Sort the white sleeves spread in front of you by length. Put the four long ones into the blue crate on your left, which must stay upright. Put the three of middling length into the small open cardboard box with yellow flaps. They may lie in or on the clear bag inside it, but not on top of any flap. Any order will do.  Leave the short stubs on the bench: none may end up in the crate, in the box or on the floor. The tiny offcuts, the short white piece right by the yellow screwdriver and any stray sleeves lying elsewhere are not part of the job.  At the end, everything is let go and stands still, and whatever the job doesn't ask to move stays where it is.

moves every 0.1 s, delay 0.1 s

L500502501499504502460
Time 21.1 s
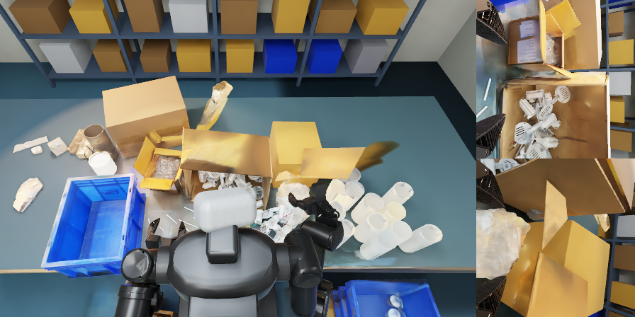C556 R576776398478556580595495529092e567770279 L433779364510528596599502489093e428724224

L500504502498507504460
L498506504497512507460e450497511
L499507505495516508460e439496517
L500510506493522512470
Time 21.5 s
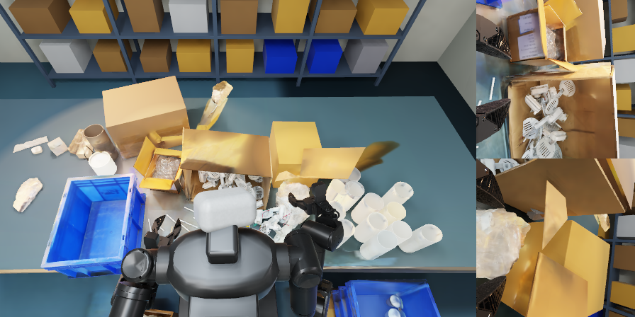C556 R576776398478556580595495529092e567770279 L433782365520533592597507477051e417724226

L497509509493523514480
L495507512494523515490
L495507513494523515500
L495508512493522516500
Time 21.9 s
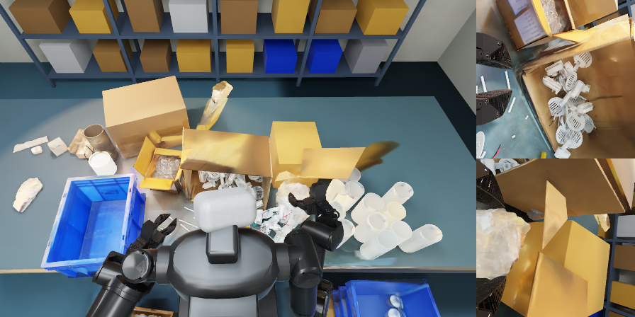C556 R576776398478556580595495529092e567770279 L433787367541549577582518445027e395724237

L494509512492521516500
L497508512492521515500
L497509512493520515500
L499510509493518515500
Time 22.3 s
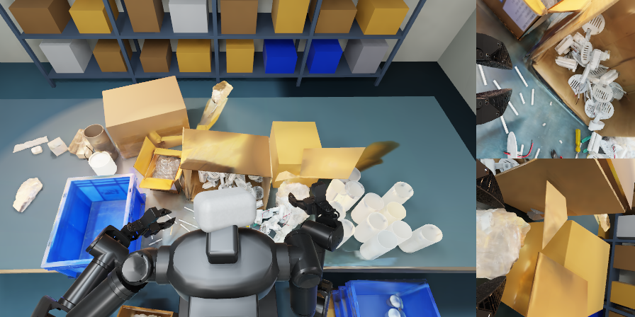C556 R576776398478556580595495529092e567770279 L431791371549567555557524421027e377723256

L500511507493517516500
L502511506493517515500
L504512504493517515500
L505514502494517515500
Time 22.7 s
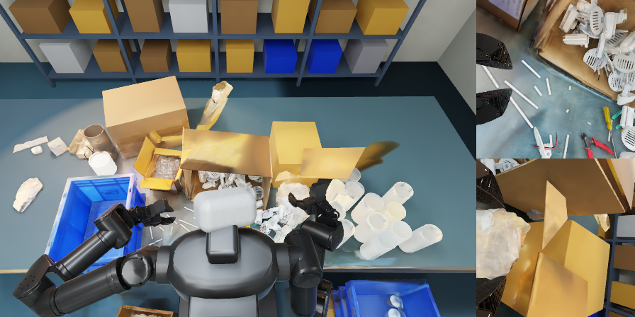C556 R576776398478556580595495529092e567770279 L431796373544582535531523408027e365716279

L506515500495517514500
L506516499495516514500
L507517498495515514500
L509517498495516514500
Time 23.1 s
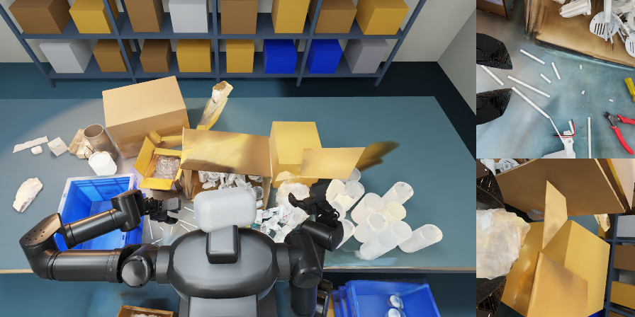C556 R576776398478556580595495529092e567770279 L434802373534592519505519402027e363703306

L510519497495516514500
L512519498496515514500
L514520497496515513500
L515519497496514511500
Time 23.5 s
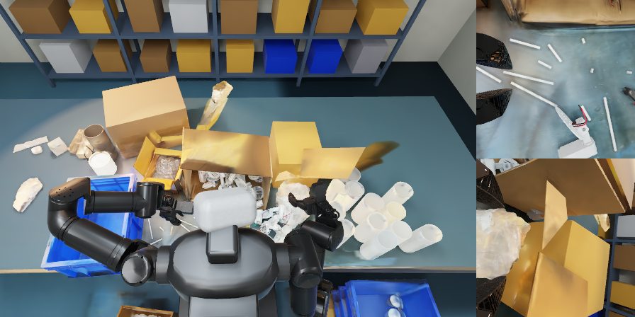C556 R576776398478556580595495529092e567770279 L439810372518598507481510402027e373692334

L514517497497512510500
L511514497498509508500
L510511498498507507500
L506508499499504505500
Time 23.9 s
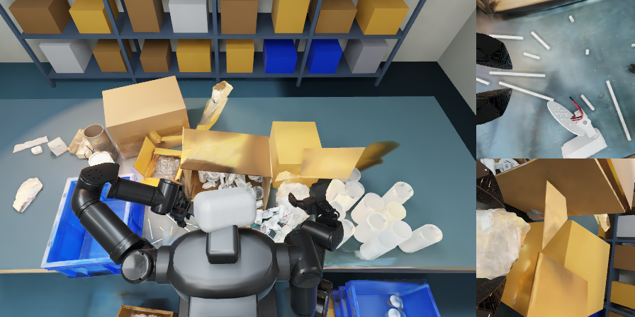C556 R576776398478556580595495529092e567770279 L443816371505600501466502406027e385692350

L506505500500503503500
L502503499
hold
hold
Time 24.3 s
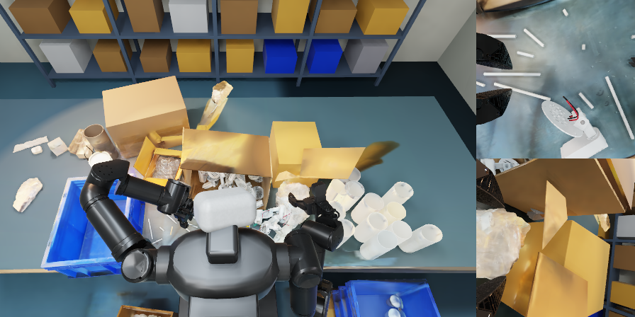C556 R576776398478556580595495529092e567770279 L445817371501600500462500407027e390694354

hold
L501506503
L502511506
L502515506
L502518505
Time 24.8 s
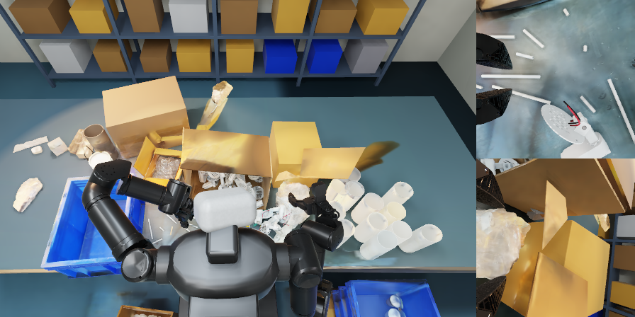C556 R576776398478556580595495529092e567770279 L445820372501600500462500407027e391695355

L501516502
L500513500
L500509500
L500506499
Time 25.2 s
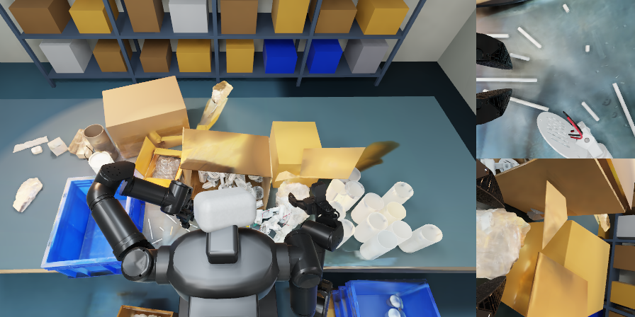C556 R576776398478556580595495529092e567770279 L446826373501600500463500407027e393699357

L500503500
hold
hold
hold
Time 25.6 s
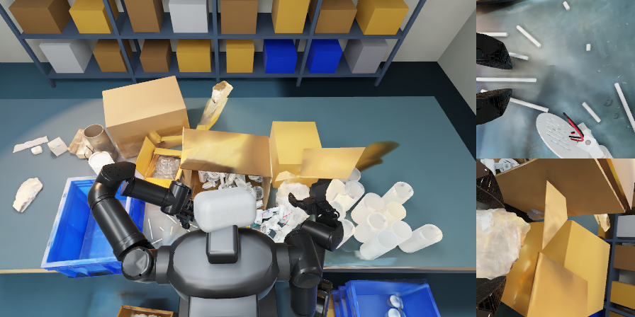C556 R576776398478556580595495529092e567770279 L446827373501600500463500407027e393700357

hold
L500501499500500500474
L500501499500500500474
L500501500500500500482
hold
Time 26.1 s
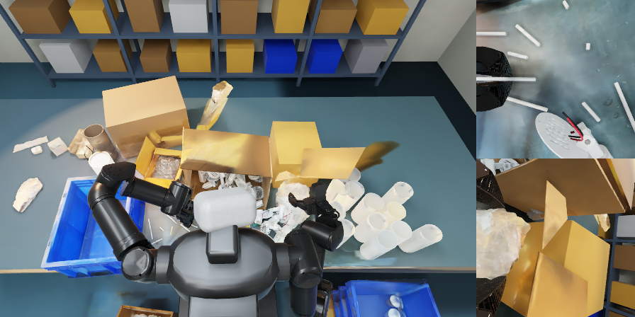C556 R576776398478556580595495529092e567770279 L446827373501600500462500407004e393700357

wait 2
L500494500
L500487500
L497476500499499500497
L495470502499498501497
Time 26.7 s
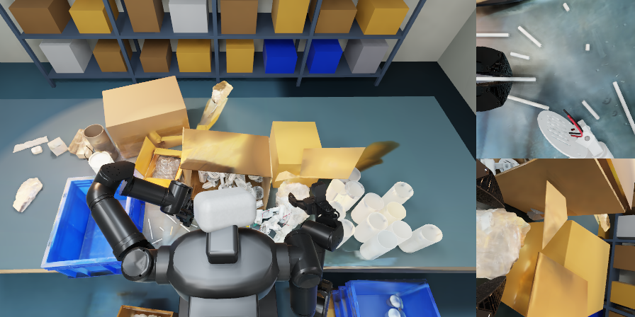C556 R576776398478556580595495529092e567770279 L445824373501600499463500407004e392697356

L486461505499496503497
L478454505498494505497
L471448508499492507497
L469445508499491507497
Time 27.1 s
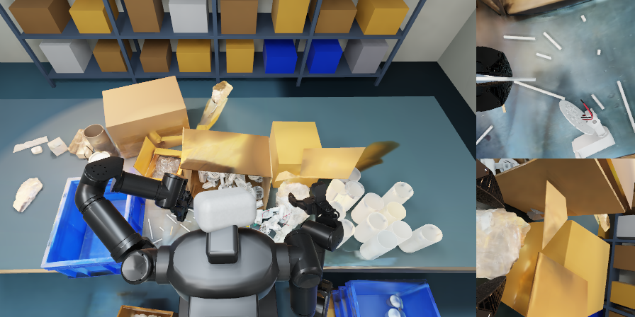C556 R576776398478556580595495529092e567770279 L438808373495600495469494405004e388687351

L468445508500489507497
L467445508500488507497
L465446507501487506497
L463448507502486506497
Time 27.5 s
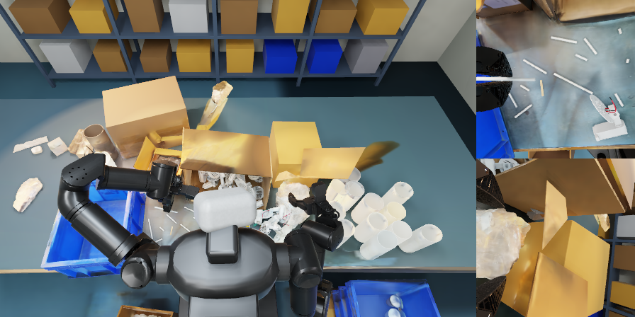C556 R576776398478556580595495529092e567770279 L424786375486599491486489402004e383674342

L458453505502484505497
L454458504503482505497
L446466503503479504497
L443473501504478503497
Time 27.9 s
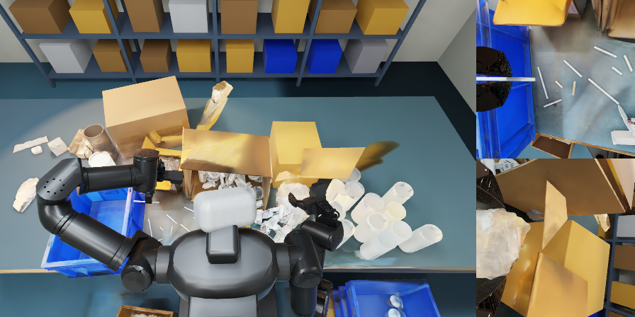C556 R576776398478556580595495529092e567770279 L406768376480597489510491401004e378667329

L439482499505476501497
L439486498505475500497
L438494496506474499497
L438499496507475499497
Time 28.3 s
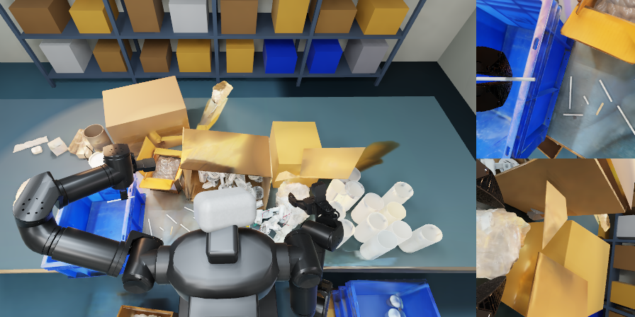C556 R576776398478556580595495529092e567770279 L381761375481598489543498410004e371669315

L446518491506477497497
L452532489505478495497
L466548486503481492497
L474554487503483492497
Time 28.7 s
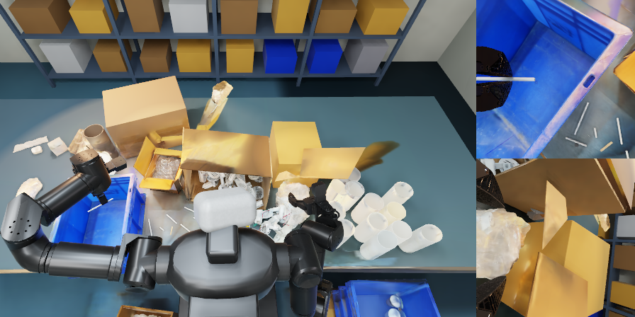C556 R576776398478556580595495529092e567770279 L359769372488599493569503428004e365679304

L482560486502485492497
L484560486501485493497
L487560485500486494497
L487560485501487495497
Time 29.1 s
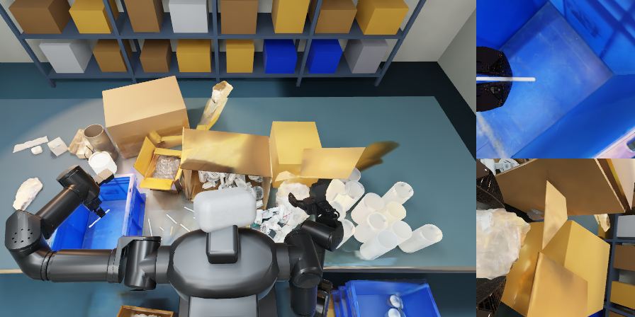C556 R576776398478556580595495529092e567770279 L351793366499600495583498445004e362692301

L489555486501489497497
L488549486500490498497
L493539489500492498497
L495532490500494499497
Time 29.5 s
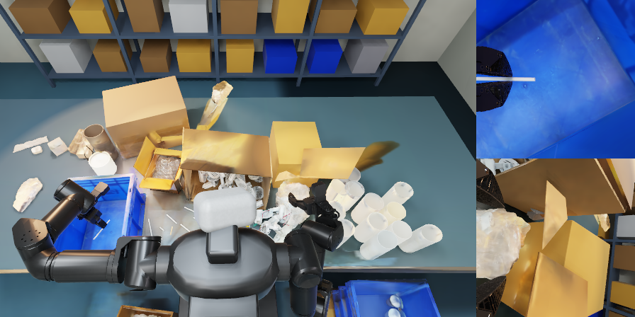C556 R576776398478556580595495529092e567770279 L346814362503600497591496458004e361701302

L498521494500496499497
L500514495
L500506499
L501503500
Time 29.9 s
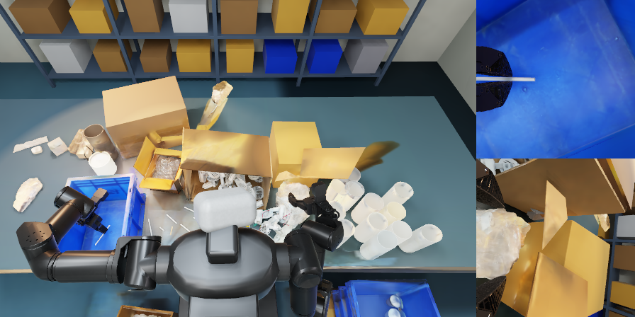C556 R576776398478556580595495529092e567770279 L345821359504600497593495462004e362706302

L502501501
L502501501
hold
L502500501
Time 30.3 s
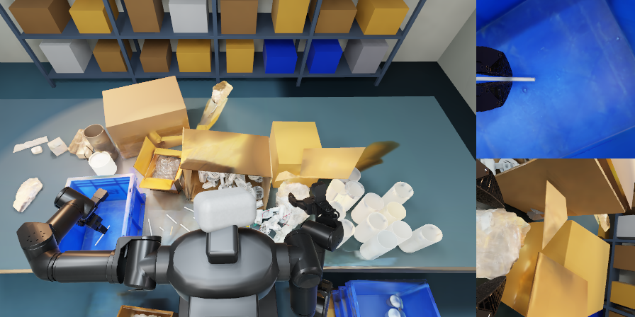C556 R576776398478556580595495529092e567770279 L344822359504600497593495462004e362706302

hold
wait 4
L501499500500500500522
L501499500500500500522
L503492504502503501518
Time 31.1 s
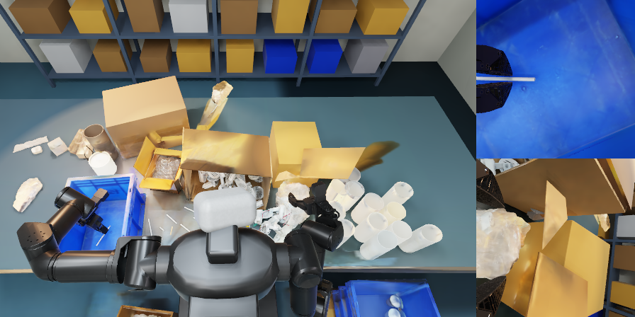C556 R576776398478556580595495529092e567770279 L345822359505600497593495462012e362705302

L505485507504505501508
L511473511505510500500
L515465512506513500500
L521454516509516502500
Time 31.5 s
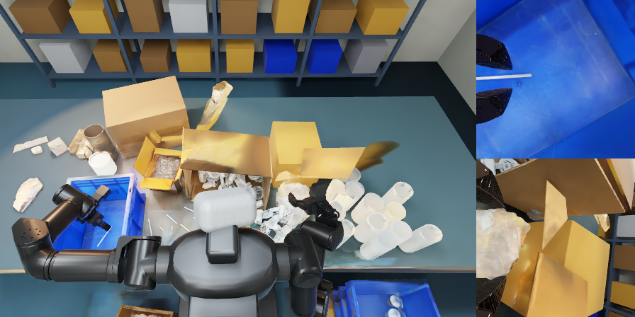C556 R576776398478556580595495529092e567770279 L349814364505600504588498453025e362696301

L523447517510518503500
L526443515509519504500
L527443513509519505500
L530443512507520507500
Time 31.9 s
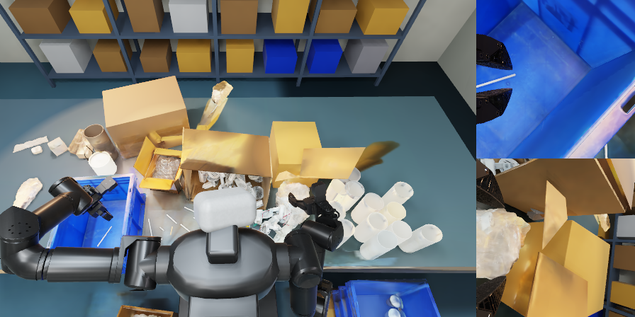C556 R576776398478556580595495529092e567770279 L359792371503599516573509433025e365675297

L529443511506520509500
L536446512504521510500
L541449511503521511500
L552466509501523510500
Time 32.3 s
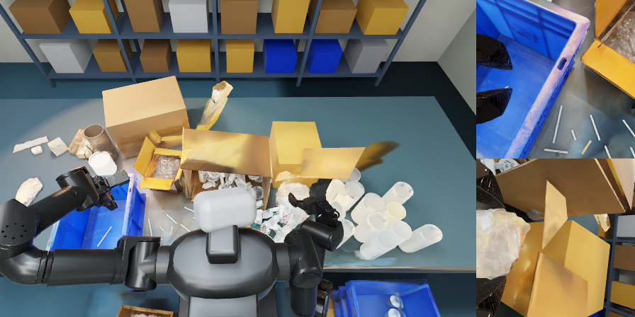C556 R576776398478556580595495529092e567770279 L372770376496597523549522416025e372660293

L559481507499524509500
L561508500497524506500
L557527497496524505500
L552540489494522504500
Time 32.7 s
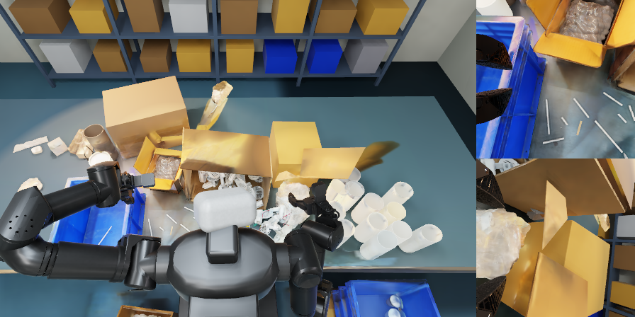C556 R576776398478556580595495529092e567770279 L394766380492597524516525405025e376655300

L547543487494521503500
L543544485494520501500
L541544484494519500500
L540543483492518499500
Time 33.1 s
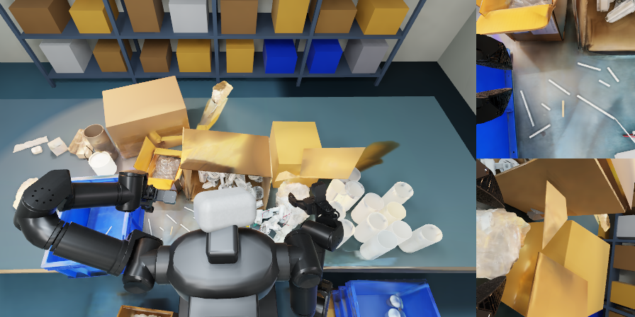C556 R576776398478556580595495529092e567770279 L412782377495598520487519403025e378660319

L539543483492518499500
L537543486492518500500
L538545484491518500500
L535542487492516500500
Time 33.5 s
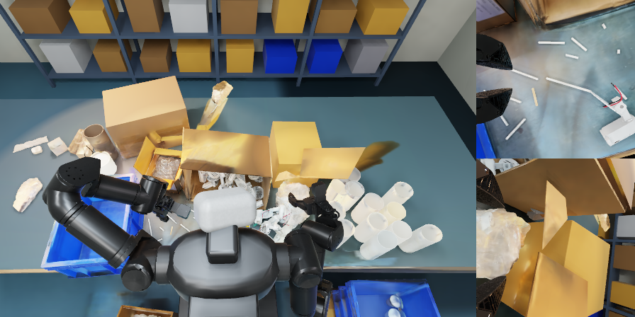C556 R576776398478556580595495529092e567770279 L427799371500599510462509408025e384668338

L532539488493514500500
L525531491495512500500
L521526492496509500500
L514518495497506500500
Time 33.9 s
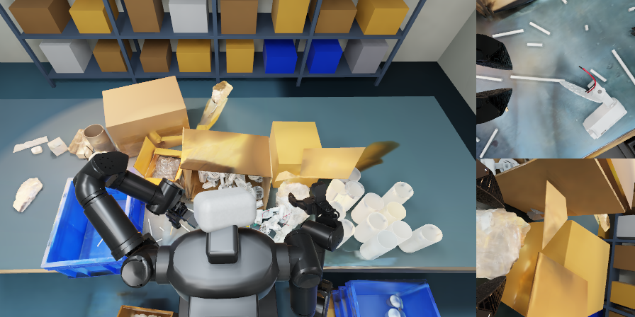C556 R576776398478556580595495529092e567770279 L439813368501600502445502416025e394677353

L510512496498504500500
L504506498
L502503499
hold
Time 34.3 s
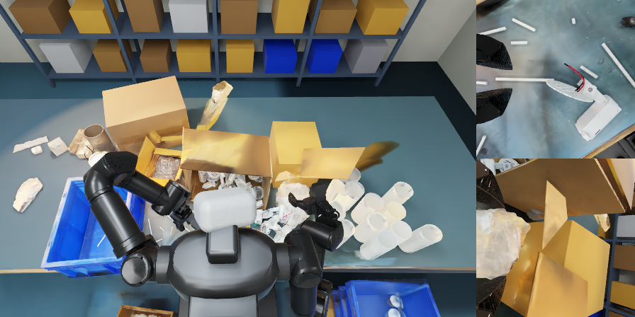C556 R576776398478556580595495529092e567770279 L443817367501600499441500419025e398681357

hold
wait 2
L499506500
L499512500
L499517499
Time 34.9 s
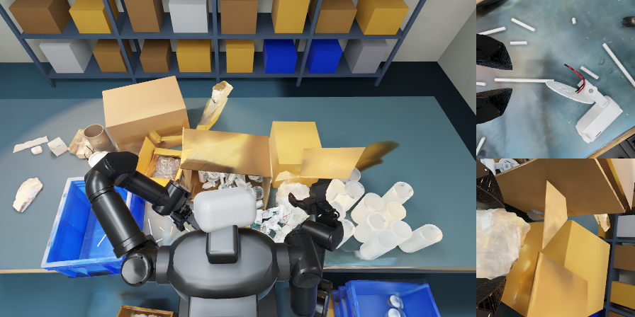C556 R576776398478556580595495529092e567770279 L443819367501600500441500419025e399682358

L499519499
L500516499
L500512499
L500508500
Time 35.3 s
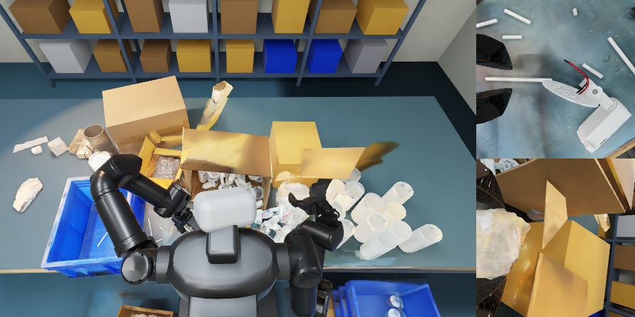C556 R576776398478556580595495529092e567770279 L442825367501600499442500419025e400687360

L500505500
L501502500
hold
hold
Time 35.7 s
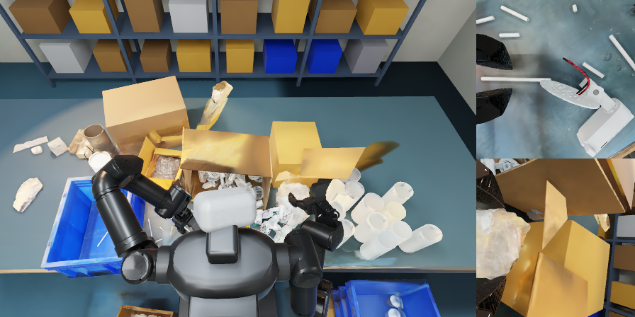C556 R576776398478556580595495529092e567770279 L442827367501600499442500419025e400689360

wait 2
L500501500500500500475
L500500500500500500475
L500500500500501500483
hold
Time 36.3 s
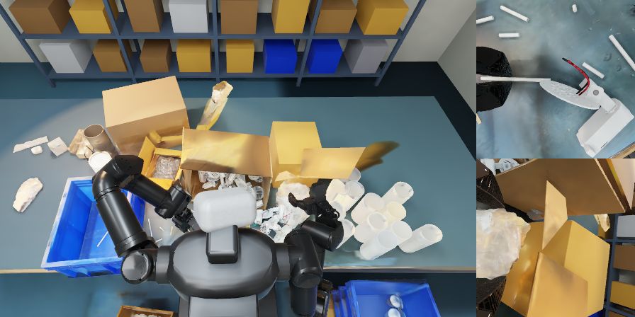C556 R576776398478556580595495529092e567770279 L442827367501600500441500419004e400689360

hold
hold
L497495503
L494490507
L489482514
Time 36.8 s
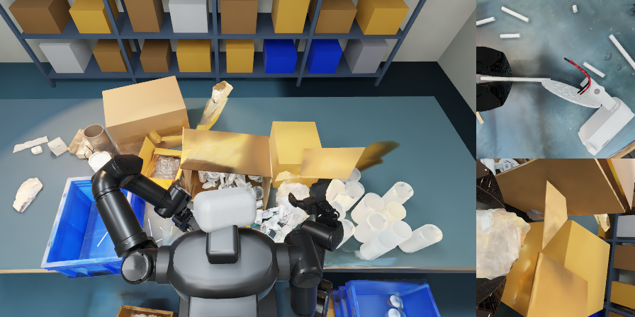C556 R576776398478556580595495529092e567770279 L442826367501600499441500419004e399687359

L486477518
L481463517502493501497
L478452515503486503497
L478444513503483503497
